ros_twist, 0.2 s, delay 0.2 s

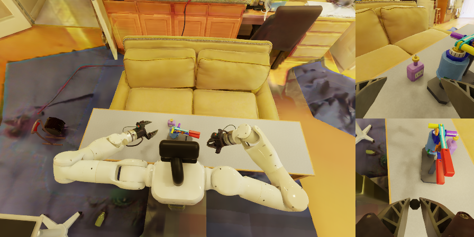R 256 -180 442, 12 55 -83, 99 -16 3, 13. L 392 194 363, 61 -67 -42, -74 -67 0, 79. Camera -164 -8 1500, 49 3 -87, 6 -100 0

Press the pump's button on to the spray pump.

right_twist: {linear: {x: 0.155, y: 0.153, z: 0.067}, angular: {x: 0.40, y: -0.16, z: -0.08}}
right_gripper: {position: 0.000}
left_twist: {linear: {x: 0.000, y: 0.000, z: 0.000}, angular: {x: 0.00, y: 0.00, z: 0.00}}
left_gripper: {position: 0.079}
